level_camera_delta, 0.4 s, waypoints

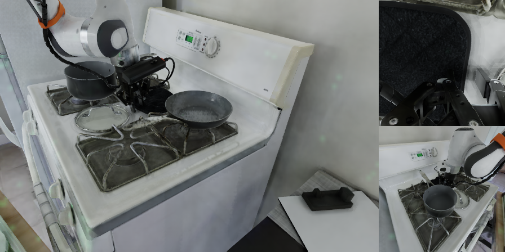R -160 404 732, 13 99 11, -68 17 -71, 35. Camera 420, 3 55 84, 100 -6 0

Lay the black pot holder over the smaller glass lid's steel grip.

R496507498501502500466
